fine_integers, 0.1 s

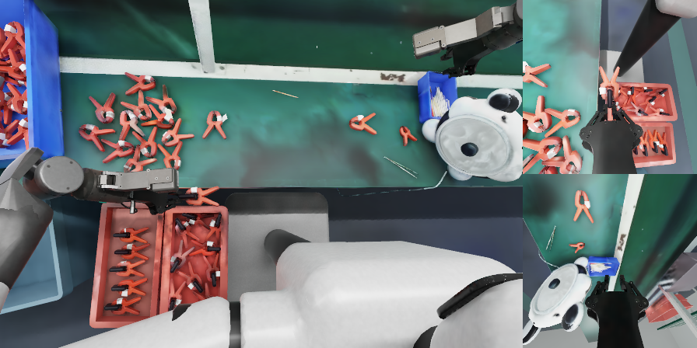R 468 -292 196, 16 -19 -97, 98 13 14, 26. L 178 330 52, -9 -60 -79, -99 -2 13, 10. Camera 150 195 718, 13 -10 -99, -2 -99 10
46817,-29177,19551,19172,21619,-542,2566,17772,32999,5188,18642,-17518,4977,1037

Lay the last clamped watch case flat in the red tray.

46812,-29176,19550,19176,21617,-552,2590,16362,36367,4304,18750,-17630,4889,0
